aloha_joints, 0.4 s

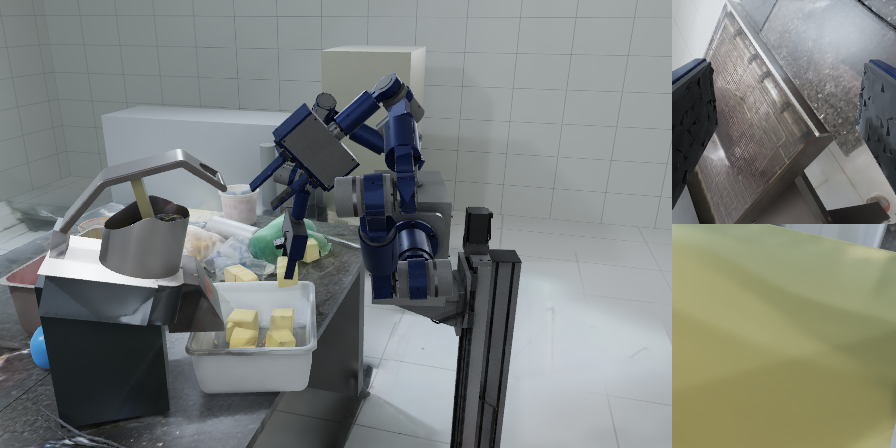R joints 26 85 137 96 -80 59 64, 404 -209 239, 22 -19 -96, 26 -93 24, 70. L joints -85 50 0 -108 -122 110 -4, 352 357 651, 74 12 -66, -57 -38 -72, 52. Torso joints 679. Base. Head -24 42. Camera 149 1434 985, 6 -94 -34, -100 -6 0
[-1.484, 0.873, -0.006, -1.887, -2.134, 1.917, -0.072, 0.60, 0.458, 1.482, 2.389, 1.676, -1.391, 1.021, 1.122, 0.81, 0.679, 0.000, 0.000, 0.000, -0.419, 0.732]

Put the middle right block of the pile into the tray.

[-1.484, 0.873, -0.006, -1.887, -2.134, 1.917, -0.072, 0.61, 0.349, 1.571, 2.317, 1.585, -1.445, 0.937, 1.187, 0.76, 0.679, 0.000, 0.000, -0.003, -0.417, 0.732]
